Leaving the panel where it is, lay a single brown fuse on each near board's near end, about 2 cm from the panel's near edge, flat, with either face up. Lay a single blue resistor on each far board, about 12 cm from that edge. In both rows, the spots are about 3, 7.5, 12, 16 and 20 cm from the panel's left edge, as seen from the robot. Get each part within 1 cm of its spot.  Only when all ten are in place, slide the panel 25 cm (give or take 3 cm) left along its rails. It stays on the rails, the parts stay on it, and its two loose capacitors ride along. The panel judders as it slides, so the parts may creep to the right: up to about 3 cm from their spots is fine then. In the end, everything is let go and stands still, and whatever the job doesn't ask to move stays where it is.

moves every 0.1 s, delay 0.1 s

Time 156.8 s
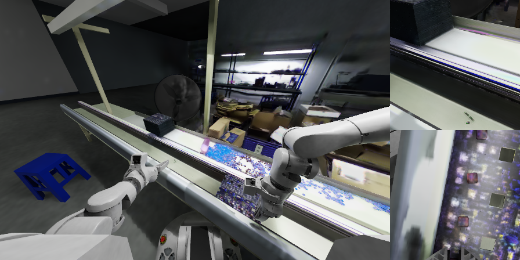C530 R568645308499600498539502592008e627517284 L445614362501545589600499500118e436594206 E500530

R501503501
R501502501
hold
hold
hold
hold
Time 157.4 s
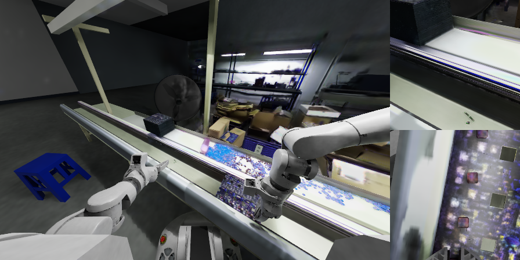C530 R568646308499600498539502592008e627517284 L445614362501545589600499500118e436594206 E500530

hold
hold
R500500500500500500514
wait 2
R500500500500500500493
R500500500500500500492
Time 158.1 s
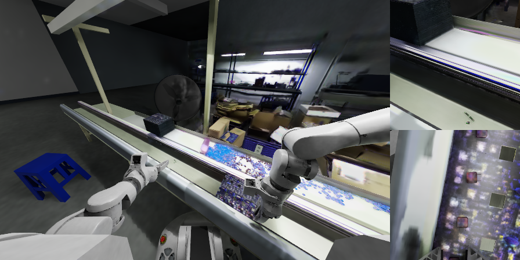C530 R568646308499600498538502592018e627517284 L445614362501545589600499500118e436594206 E500530

R500500500500500500495
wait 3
R500498500
R500496500
R501487501500501500500
R503480501
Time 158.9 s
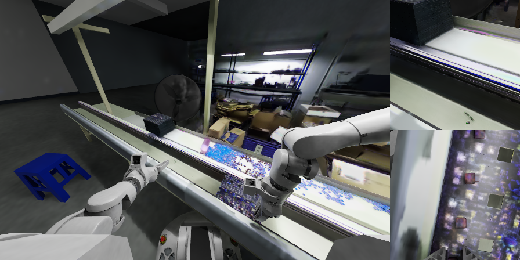C530 R568645309499600499539501592011e627517283 L445614362501545589600499500118e436594206 E500530

R515482510500504500500
R525487517500507500500
R524491520501507500500
R523496520501507500500e503496488
R525500520501507499500e502495492
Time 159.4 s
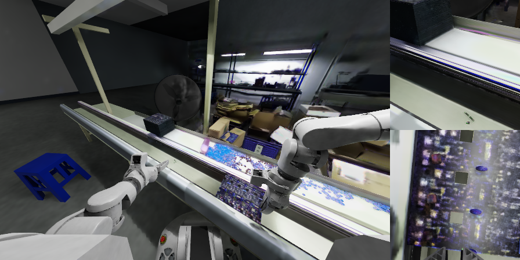C530 R577640313499600498546503589011e630516275 L445614362501545589600499500118e436594206 E500530

R523499524502506500500
R514500514501504500500
R506504510501503501500
R504509506
R504512502499502500500
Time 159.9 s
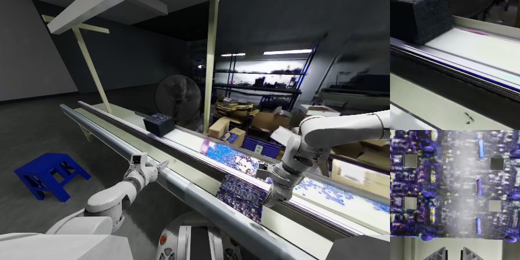C530 R585641320500600500553501585011e631516273 L445614362501545589600499500118e436594206 E500530

R503510501
R503509500
R501505499
R499504499
R499504500
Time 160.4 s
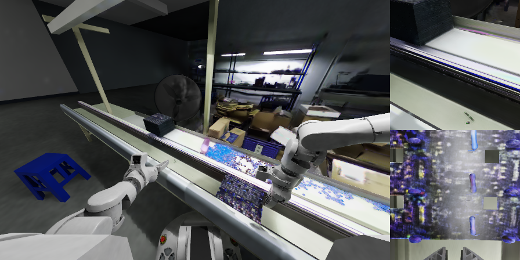C530 R587646321500600499554501584011e630517274 L445614362501545589600499500118e436594206 E500530

R500505501
R500505501
R499505501
R499504501e501506498
Re501506497
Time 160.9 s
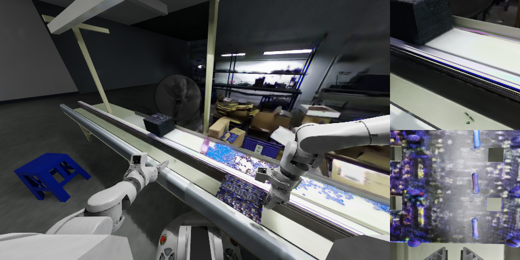C530 R586648321500600499554501584011e630518275 L445614362501545589600499500118e436594206 E500530

R501501497
R500499498
hold
hold
R500500498
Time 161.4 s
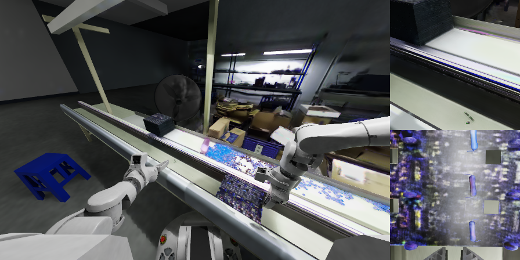C530 R587648322500600499554501584011e630519275 L445614362501545589600499500118e436594206 E500530

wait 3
R497500501
R495500503
R494501504
R492501506
R489501508
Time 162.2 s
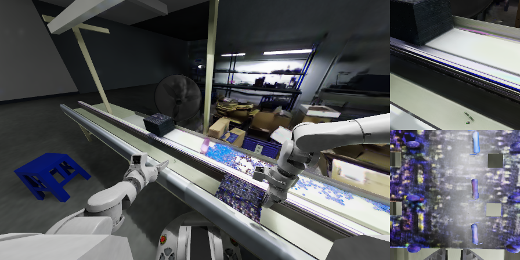C530 R584648322500600499554501584011e629519278 L445614362501545589600499500118e436594206 E500530

R487502509
R485502510
R483502511
R481503512
R480503514
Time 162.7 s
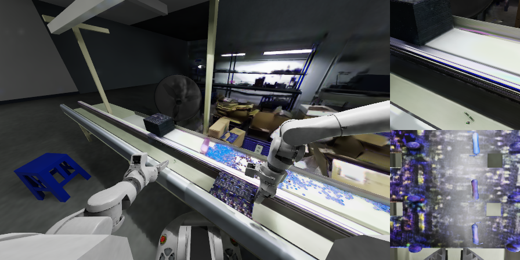C530 R576648327500600499554501584011e625517288 L445614362501545589600499500118e436594206 E500530

R479502514
R479502515
R478502515
R478502516
R478502516
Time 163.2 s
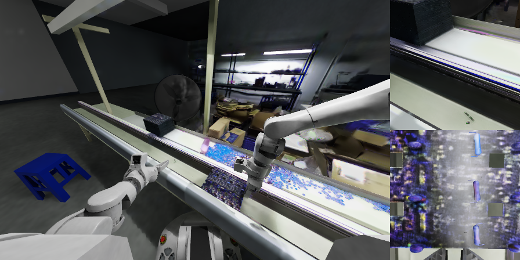C530 R566648334500600498554502584011e618516300 L445614362501545589600499500118e436594206 E500530

R478502516
R477502516e483506518
R477502517e483507517
R480503513
R480502514
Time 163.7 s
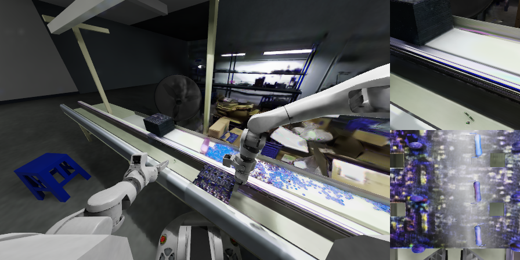C530 R554648342499600499554502584011e608518310 L445614362501545589600499500118e436594206 E500530

R479501515
R479501515
R479501515
R481501514
R488501508
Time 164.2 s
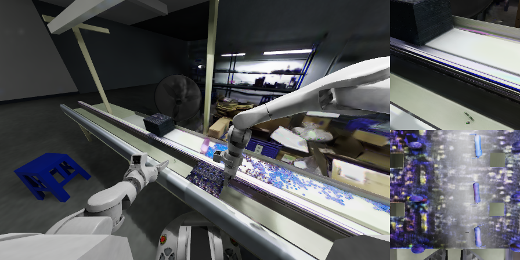C530 R543648349500600499554501584011e599519317 L445614362501545589600499500118e436594206 E500530

R489501507
R488501507
R488501507
R491501505
R493500505
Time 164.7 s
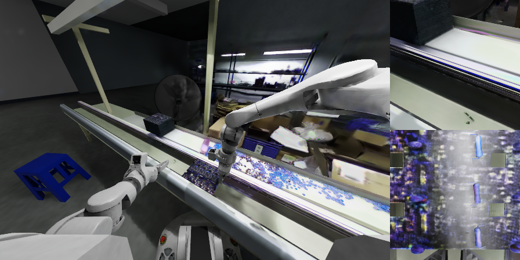C530 R537648353500600499554501584011e592520320 L445614362501545589600499500118e436594206 E500530

R494500504
R495500503
R496500502
R496500503
R495500503
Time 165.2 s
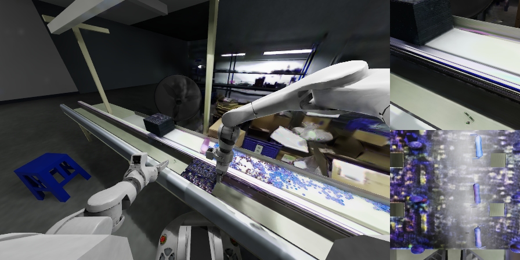C530 R535648354500600499554501584011e590520321 L445614362501545589600499500118e436594206 E500530

R495501503
R497501502
hold
hold
hold
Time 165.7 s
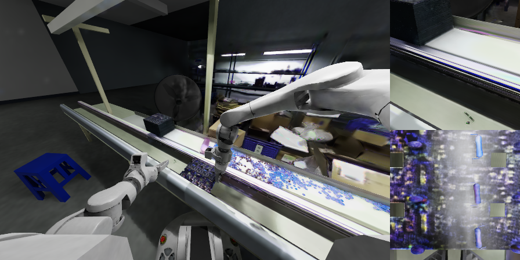C530 R533648355500600499554501584011e589520322 L445614362501545589600499500118e436594206 E500530

R503493498500501500518
R506486496500500500518
R505471500501500500511
R502460503
R494452509
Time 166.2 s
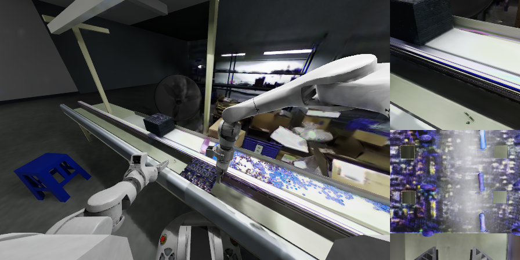C530 R534642353499600498554502584028e590516321 L445614362501545589600499500118e436594206 E500530

R488449511
R481449513
R479451514
R478453514e473465500
R478454513e471464498
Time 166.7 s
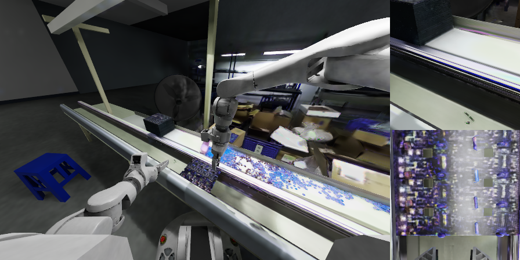C530 R526618356499600497555503584028e584504321 L445614362501545589600499500118e436594206 E500530

R482461514
R486469511
R493483506
R498493504e494489497
R501497503e497491497
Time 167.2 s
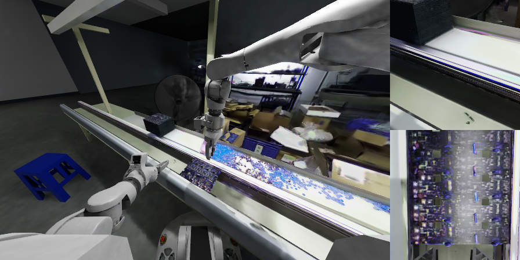C530 R519605359499600498554502584028e575494320 L445614362501545589600499500118e436594206 E500530

R499497505
R499498504
R500498504
R500499503
R500499502
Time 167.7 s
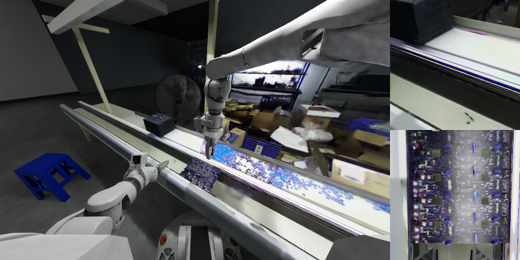C530 R518604360499600498554502584028e574493320 L445614362501545589600499500118e436594206 E500530

hold
hold
hold
hold
hold
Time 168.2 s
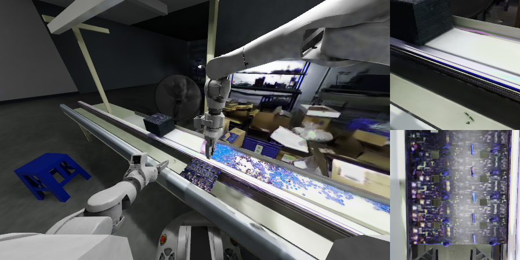C530 R519604360499600499554501584028e574492320 L445614362501545589600499500118e436594206 E500530

hold
hold
hold
hold
hold
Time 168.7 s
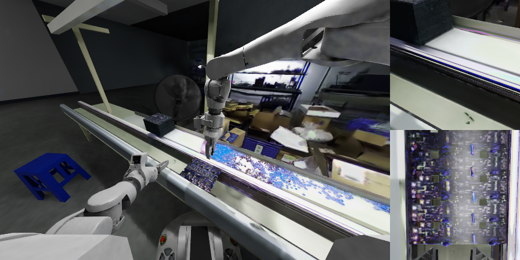C530 R519604360500600499554501584028e574492320 L445614362501545589600499500118e436594206 E500530

hold
hold
hold
hold
hold
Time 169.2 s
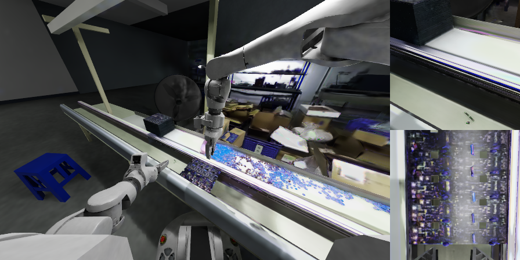C530 R519604360500600499554501584028e574492320 L445614362501545589600499500118e436594206 E500530

done
